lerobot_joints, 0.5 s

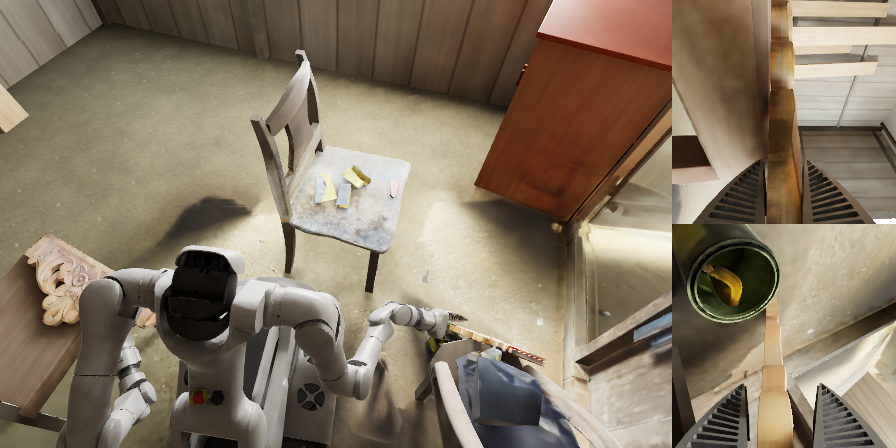R joints -72 -15 15 -85 -108 -32 48, 257 -717 -212, 15 -82 -55, 86 -17 48, 65. L joints 126 -6 -13 -107 -123 -6 -61, 87 518 -3, 76 65 6, -6 -2 100, 36. Camera -317 -308 1188, 58 8 -81, 13 -99 0
{"right_j1.pos": -72.1, "right_j2.pos": -14.7, "right_j3.pos": 15.2, "right_j4.pos": -85.4, "right_j5.pos": -107.5, "right_j6.pos": -32.1, "right_j7.pos": 48.0, "right_grip.pos": 54, "left_j1.pos": 125.7, "left_j2.pos": -6.3, "left_j3.pos": -13.1, "left_j4.pos": -106.8, "left_j5.pos": -123.0, "left_j6.pos": -6.3, "left_j7.pos": -61.2, "left_grip.pos": 30}

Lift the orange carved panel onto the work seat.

{"right_j1.pos": -72.1, "right_j2.pos": -14.7, "right_j3.pos": 15.2, "right_j4.pos": -85.0, "right_j5.pos": -107.2, "right_j6.pos": -32.1, "right_j7.pos": 47.6, "right_grip.pos": 0, "left_j1.pos": 125.8, "left_j2.pos": -6.2, "left_j3.pos": -13.0, "left_j4.pos": -107.0, "left_j5.pos": -123.5, "left_j6.pos": -6.0, "left_j7.pos": -60.9, "left_grip.pos": 70}
